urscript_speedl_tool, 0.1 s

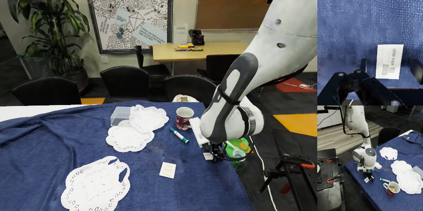R 226 567 445, 0 100 0, -9 0 100, 70. Camera 579, -1 56 83, 100 2 0

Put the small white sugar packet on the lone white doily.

speedl(in_tool([0.000, 0.000, 0.000, 0.00, 0.00, 0.00]), a=5)
rq_move(62)
